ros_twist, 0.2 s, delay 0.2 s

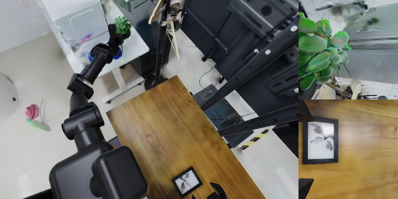R 324 -291 108, 0 42 -91, 100 0 0, 108. L 434 870 139, 53 77 -37, 82 -57 -1, 93. Camera 178 8 1012, 17 29 -94, 87 -50 0

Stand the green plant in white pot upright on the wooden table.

right_twist: {linear: {x: 0.000, y: 0.000, z: 0.000}, angular: {x: 0.00, y: 0.00, z: 0.00}}
right_gripper: {position: 0.108}
left_twist: {linear: {x: 0.000, y: 0.000, z: 0.000}, angular: {x: 0.00, y: 0.00, z: 0.00}}
left_gripper: {position: 0.066}
